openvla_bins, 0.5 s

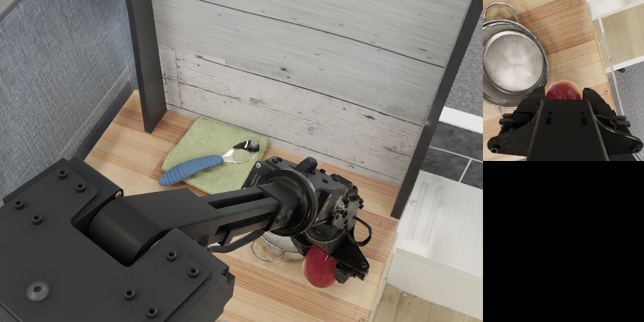R 88 101 632, 15 47 87, 75 52 -41, 39. Camera 625, 0 -59 -80

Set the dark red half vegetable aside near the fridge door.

122 146 132 128 128 128 0
